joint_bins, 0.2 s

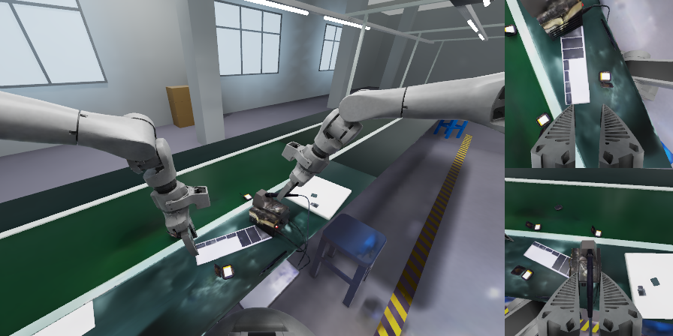R joints 34 -46 -111 -95 97 -53 2, 461 -97 183, 29 32 -90, 74 -67 0, 50. L joints -47 60 133 -121 -62 55 -28, 291 223 112, 4 -13 -99, -95 -30 0, 63. Base. Camera -116 30 634, 87 0 -50, 0 -100 0

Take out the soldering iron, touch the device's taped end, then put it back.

127 129 128 129 128 129 128 106 127 129 130 129 131 127 125 135 128 128 128
